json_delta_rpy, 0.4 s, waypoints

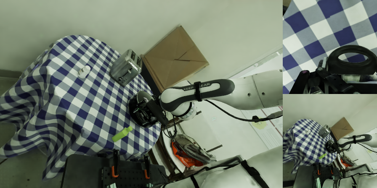R 397 -44 85, 0 0 -100, 68 73 0, 81. Camera 5 494 516, 63 -63 -45, -15 -67 73

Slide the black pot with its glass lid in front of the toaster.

{"arm": {"position": {"x": 33.6, "y": 183.7, "z": 13.0}, "rotation": {"roll": -0.1, "pitch": 0.1, "yaw": -26.9}, "grip": 0.46}}
